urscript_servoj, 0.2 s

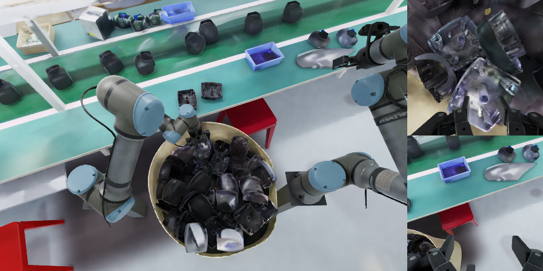R joints -73 -54 -112 -79 83 16, 367 -537 425, 47 0 -88, 0 -100 0, 88. L joints -126 -130 -121 -18 74 125, 287 15 -118, -17 -22 -96, -34 93 -15, 47. Camera -239 13 1098, 43 -1 -90, -1 -100 0
servoj([-1.2659, -0.9339, -1.9575, -1.3780, 1.4449, 0.2726]) # right
rq_move(0) # right
servoj([-2.1959, -2.2611, -2.1142, -0.3201, 1.2963, 2.1806]) # left
rq_move(119) # left

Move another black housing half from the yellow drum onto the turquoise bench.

servoj([-2.2008, -2.3005, -2.1136, -0.2762, 1.2892, 2.1738]) # left
rq_move(129) # left
